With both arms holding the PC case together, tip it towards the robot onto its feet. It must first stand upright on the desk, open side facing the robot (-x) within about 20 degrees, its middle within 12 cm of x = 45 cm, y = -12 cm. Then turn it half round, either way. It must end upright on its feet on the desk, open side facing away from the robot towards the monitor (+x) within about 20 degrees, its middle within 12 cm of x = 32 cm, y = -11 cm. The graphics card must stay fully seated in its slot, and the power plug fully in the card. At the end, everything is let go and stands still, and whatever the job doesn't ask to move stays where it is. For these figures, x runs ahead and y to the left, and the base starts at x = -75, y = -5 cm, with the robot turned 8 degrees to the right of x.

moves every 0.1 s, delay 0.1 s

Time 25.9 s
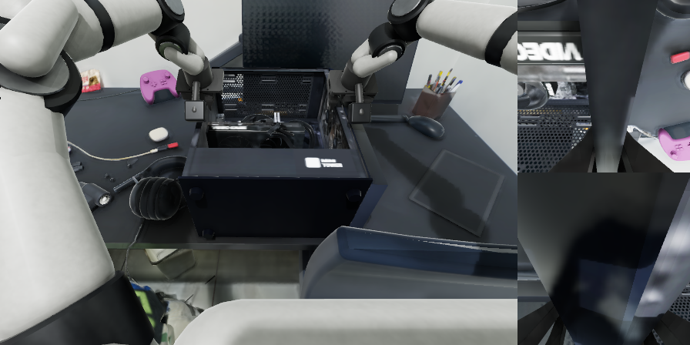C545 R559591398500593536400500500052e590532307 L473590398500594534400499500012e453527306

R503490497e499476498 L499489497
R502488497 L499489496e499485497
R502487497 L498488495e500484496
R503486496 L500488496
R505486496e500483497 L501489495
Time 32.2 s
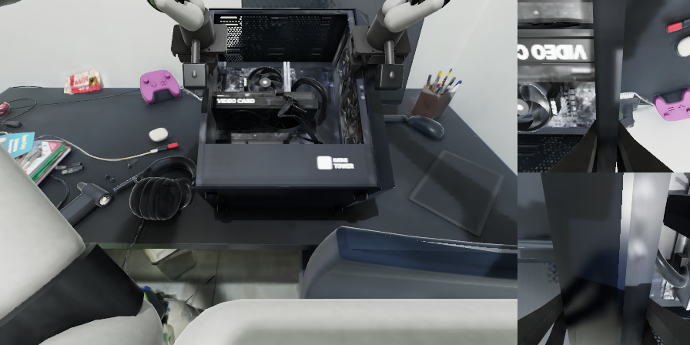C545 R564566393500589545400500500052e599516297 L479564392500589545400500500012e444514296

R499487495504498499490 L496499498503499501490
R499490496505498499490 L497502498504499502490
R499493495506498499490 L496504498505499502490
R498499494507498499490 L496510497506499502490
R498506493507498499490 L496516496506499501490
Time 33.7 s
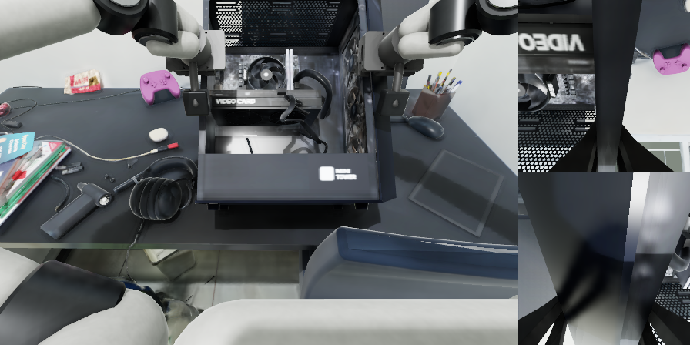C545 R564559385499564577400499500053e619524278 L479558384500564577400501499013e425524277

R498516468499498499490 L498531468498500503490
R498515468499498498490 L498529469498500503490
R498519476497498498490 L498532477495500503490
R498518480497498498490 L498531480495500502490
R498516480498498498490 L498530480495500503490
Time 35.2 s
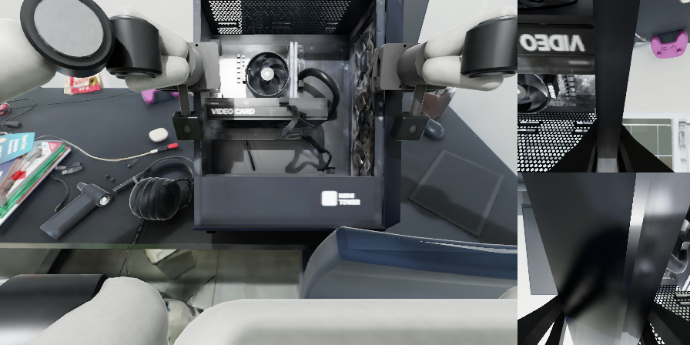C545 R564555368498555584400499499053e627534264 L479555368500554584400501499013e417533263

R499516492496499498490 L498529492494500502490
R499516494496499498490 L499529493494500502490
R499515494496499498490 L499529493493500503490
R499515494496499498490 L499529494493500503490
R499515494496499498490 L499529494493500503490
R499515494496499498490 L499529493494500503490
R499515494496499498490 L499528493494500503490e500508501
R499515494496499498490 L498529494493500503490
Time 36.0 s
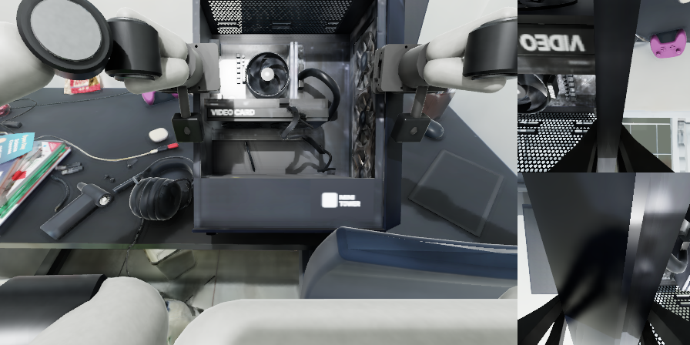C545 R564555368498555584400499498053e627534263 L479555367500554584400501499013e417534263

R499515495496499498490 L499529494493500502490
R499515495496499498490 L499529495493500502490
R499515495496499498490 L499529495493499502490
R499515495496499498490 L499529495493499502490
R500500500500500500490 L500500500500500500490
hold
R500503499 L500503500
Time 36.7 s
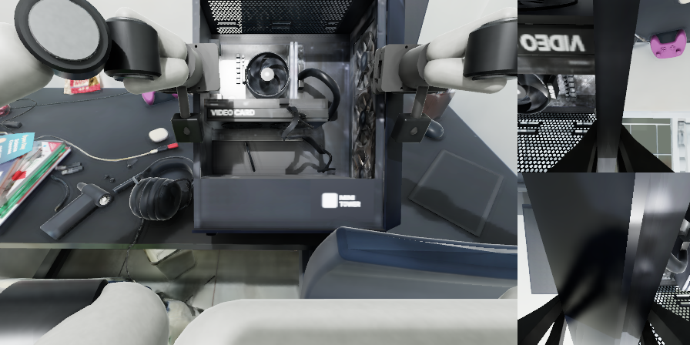C545 R564555368498555584400499498053e627535263 L479555367500555584400502499013e417535262

R500503499 L500503500
R500503499 L500503500
R500503499 L500503500500500500523
R500503499 L500503500500500500523
R500503499 L500505500499500501519
R500503499 L508530493493503504500
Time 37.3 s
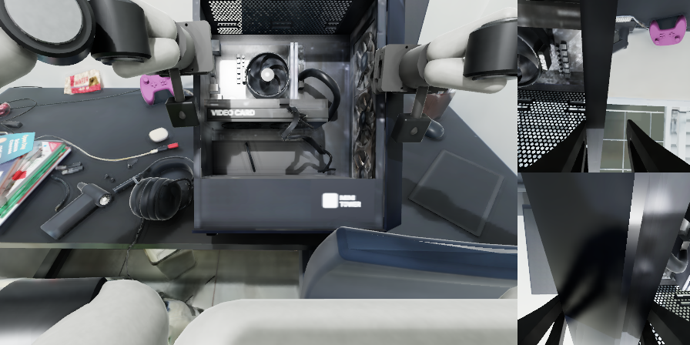C545 R564555368498555584400499499053e627535263 L477546369499548588400505496034e417535262

R499503499 L509530492493503503500
R499503499 L506524494494502502500
R499503499 L506520494495502502500
R498503499 L505512497496502502500
R498503498 L505504500498502501500
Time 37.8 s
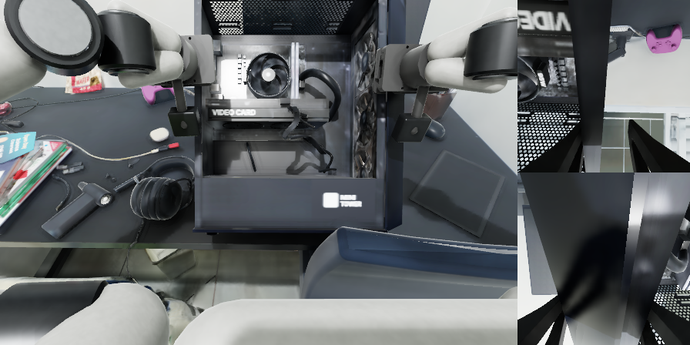C545 R565556368499555584400499499053e627535263 L477552368499552585400503497035e417535263

R497503498 L503495512497501501500
R497503498 L502490521495501500500
R497503498 L503483529494502500500
R497503498 L504482529495502500500
R497503498 L504485523496501501500
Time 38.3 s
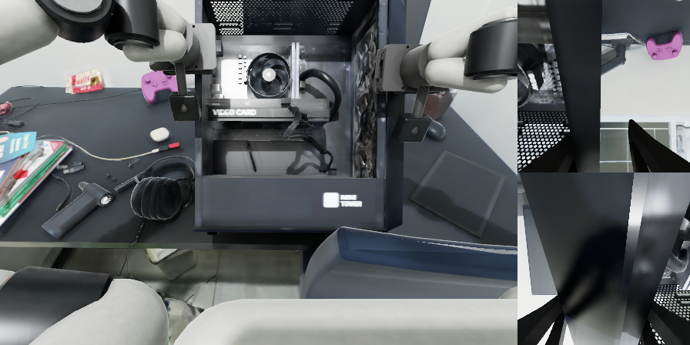C545 R565556368499555584400499499053e627535263 L477550378498560580400500498035e421526270

R497503498 L505488518497502500500
R497503498 L505491516496502500500
R497503498 L504492514497501500500
R497503498 L505491511498501500500
R497503498 L505493509498502499500
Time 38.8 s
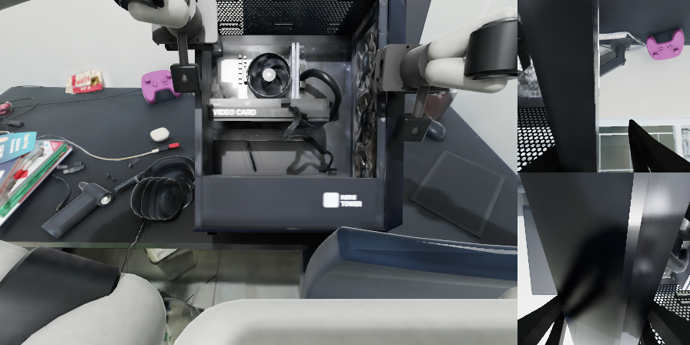C545 R565556368499555584400499499053e627535263 L477547385497564577400499498035e426518277

R497503498 L504495506
R497503498 L505496505499502499500
R497503498 L505496505498501499500
R497503498 L504494506
R497503498 L505493506499502500500
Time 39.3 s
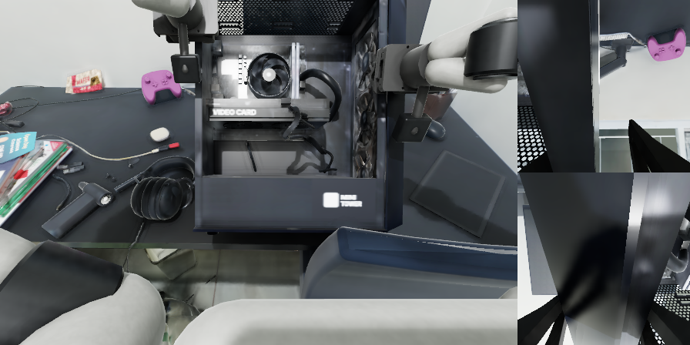C545 R565556368499555584400499499053e627535263 L477545389498566575400499498035e430515280

R497503498 L504495504
R497503498 L504497502499501499465
R497503498 L504498500499501499465
R497503498 L500498501500500500479
R497503498 L497497501500500499491
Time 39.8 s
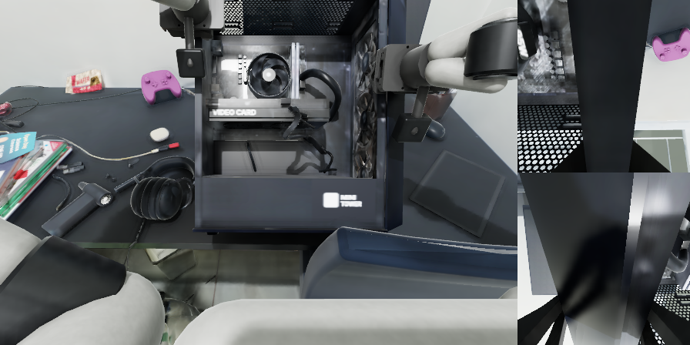C545 R565556368499555584400499499053e627535263 L480545389499567574400499500010e432513282

R497503498 L497497501500500499491
R497503498 L497497501500500499491
R497503498 L497497501
R497503498 L497498501
R497503498 L497497501
R497503498 L497497501
R497503498 L497497501
R497503498 L497497501
R497503498 L497497501
R497503498 L497497501
R497503498 L497497501
R497503498 L497497501
R497503498 L497497501
R497503498 L497497501
R497503498 L497497501
R497503498 L497497501
R497503498 L497497501
R497503498499499500524 L497497501
R497503498499499500524 L497497501
R497503498500499499522 L497497501
R491516494496496496500 L498497500
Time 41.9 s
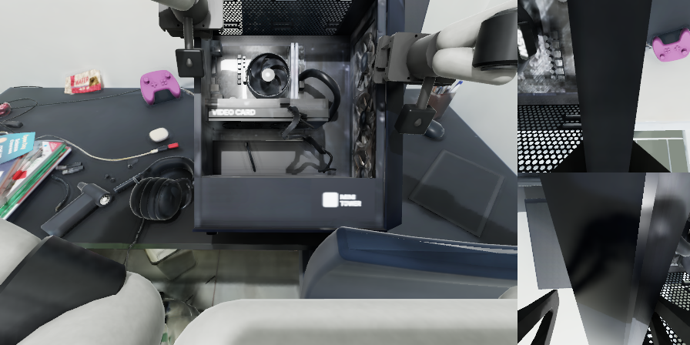C545 R567551369500552586400496502075e627535263 L479545390499568573400499500010e432513282

R492516494496497497500 L500496500
R495511496497498498500 L500497500
R497508497 L500497500
R498504499 L500497500
R499501502 L500496500
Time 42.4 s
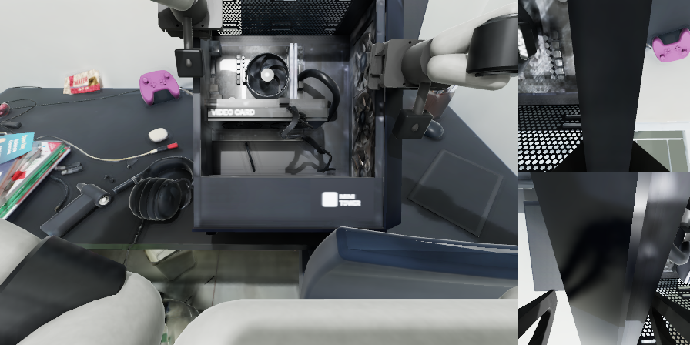C545 R565554368499553585400498499075e627533264 L479545390499568573400499500010e432513282

R500495511497500500500 L500496500
R501490520495500500500 L500497500
R501484528494500500500 L500497500
R498479531494499499500 L500497500
R497485521496500499500 L500496500
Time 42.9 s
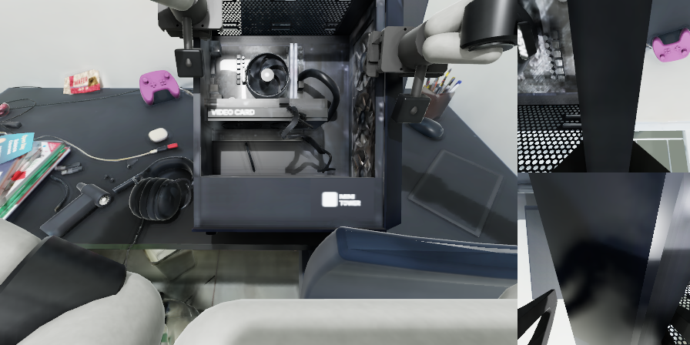C545 R566551378500561579400499501075e623526271 L479545390499568573400499500010e432513282

R496487518497499499500 L500496500
R497490518495499500500 L500497500
R500486520496500500500 L500497500
R497486515498500500500 L500497500
R497490512498499500500 L500496500
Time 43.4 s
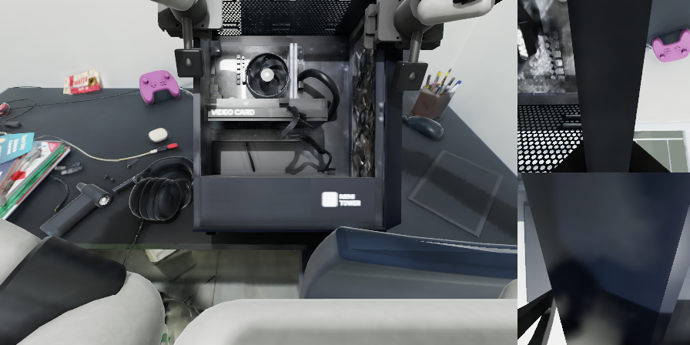C545 R566547387501566575400500501075e617517279 L479545390499568573400499500010e432513282

R499494508 L500496500
R498494503499500500460 L500497500
R498496500500500500460 L500497500
R499496501500500500460 L500497500
R502496501501500500460 L500497500
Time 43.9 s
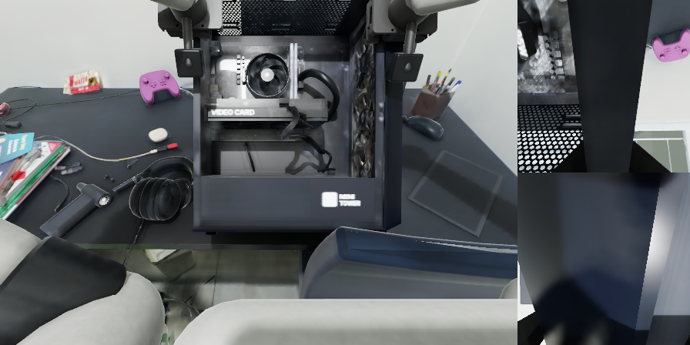C545 R565546388500568573400500500050e614514281 L479545390499568573400499500010e432513282

R502496501501500500460 L500497500
R502496501501500500460 L500497500
R502496501 L500497500
R502496501 L500496500
R502497501 L500497500
R502497501 L500497500
R502494502 L500495501
R502492503 L500494502
R502489505 L501492503
R502485507 L501489504
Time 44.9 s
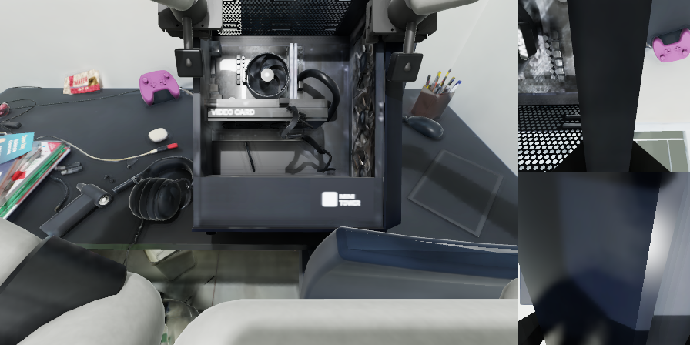C545 R564547389500569573400500500050e613513282 L479545390499568573400499500010e432512282

R502483506 L501487504
R502480506 L501485503
R503480504 L500485502
R503480503503501501490 L500485502
R503480503503501501490 L500485501
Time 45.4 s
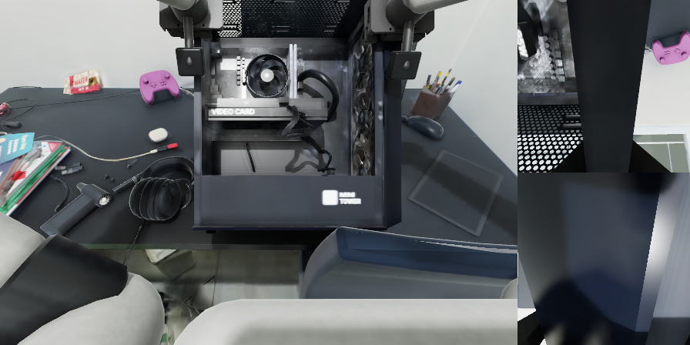C545 R565547390501570571400501500050e611512283 L479546391499569572400499499010e433512283

R503480503503501501490 L500485501
R503480503504501501490 L500485501
R503480503504501501490 L500485501
R503480503504501501490 L500485501
R502480503504501501490 L500485501
R503480503504501501490 L500485501
R502480503504501502490 L500485501
R502480503504501502490 L500485501
R503480503504501501490 L500485501
R503480503504501501490 L500484501
R500500500500500500490 L500500500500500500491
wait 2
R500498500 L501497500
R500496501 L501495500
R500494501 L501493501
R500489502 L501489502
R500485502 L501485502
R500483502 L501483502
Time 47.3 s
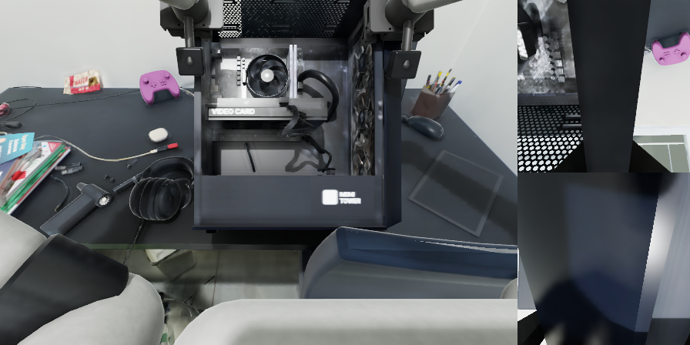C545 R565548390502571570400502500050e611511284 L479546391498570571400498499010e434511284

R500481502 L500481502
R500481502 L500481502
R500480502503500501490 L500481502503500499491
R500480502503500501490 L500480502503500499491
R500480502503500502490 L500480502503500499491
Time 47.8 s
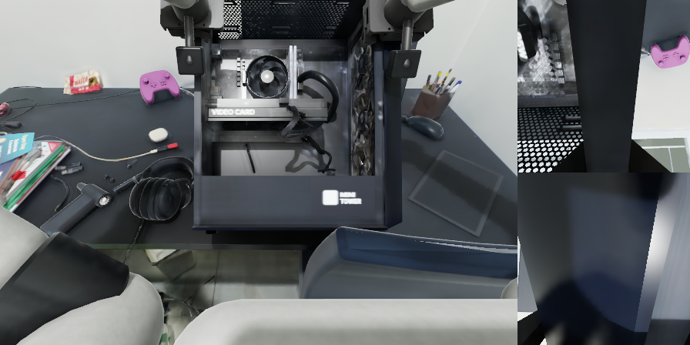C545 R565548390502573569400503500050e609510285 L479546391498572569400497499010e435510285

R500480502504500502490 L500480502503500499491
R500480502504500502490 L500480502504500499491
R500480502504500502490 L500480502504500499491
R500480502504500502490 L500480502504500499491
R500480502504500502490 L500480502504500499491
R500480502504500502490 L500480502504500499491
R500480502504500502490 L500480502504500499491
R500480502504500502490 L500480502504500499491
R500480502504500502490 L500480502504500499491
R500480502504500502490 L500480502504500499491
R500480502504500502490 L500480502504500499491
R500480502504500502490 L500480502504500499491
R500480502504500502490 L500480502504500499491
R500480502504500502490 L500480502504500499491
R500480502504500502490 L500480502504500499491
R500480502504500502490 L500480502504500499491
R500480502504500502490 L500480502504500499491
R500480502504500502490 L500480502504500499491
R500480502504500502490 L500480502504500499491
R500480502504500502490 L500480502504500499491
R500480502504500502490 L500480502504500499491
R500480502504500502490 L500480502504500499491
R500480502504500502490 L500480502504500499491
R500480502504500502490 L500480502504500499491
R500487501502500502490 L501486501502500499491
R500493500500500502490 L501493500500500499491
R500498500497500502490 L501498500497500499491
R500502500495500501490 L500502500495500499491
R499501500496500501490 L501500499496501499491
R499497499497500501490 L501496499
R500494499498500501490 L502493499498501499491
R500485499 L502483498
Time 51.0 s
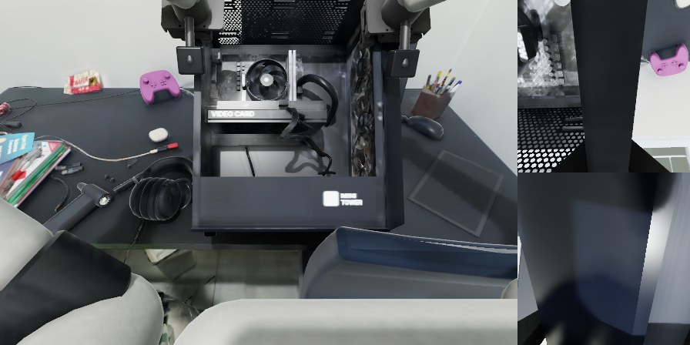C545 R564550390503577564400504500050e607509286 L478549392497576565400498499010e437509286

R500475498 L502473498
R500475499 L501474499
R501477501502500502490 L500476502504500499491
R500477503503500503490 L501477503504500499491
R500477502504500503490 L501477503504500499491
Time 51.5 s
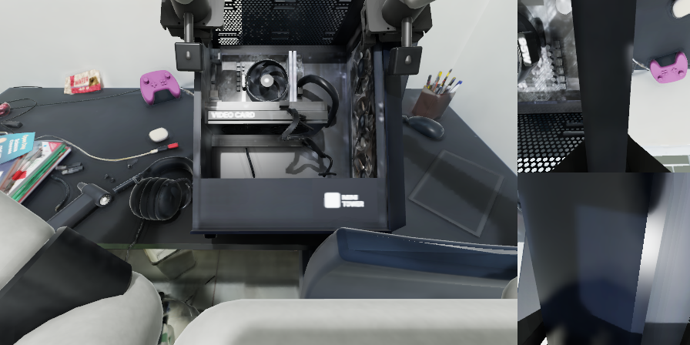C545 R565550389504580561400505500050e606507287 L479548390498579561400498500010e438508287

R500477503504500503490 L501477503504500499491
R500477503504500503490 L501477503504500499491
R500477503504500503490 L500477503504500499491
R500477503504500503490 L501477503504500499491
R499477503504500503490 L500477503504500498491
R499477502504500503490 L500477503504500498491
R499477502504500503490 L501477503504500498491
R500477503504500503490 L501477503504500498491
R500477503504500503490 L500477503504500498491
R500500500500500500490 L500500500500500500491
hold
R500498500 L500497500
R499497500 L501497500
R499492500 L500491500
R499486500 L500486500
R499487500 L501486500
R500487500 L500486501
R501488500 L499487501
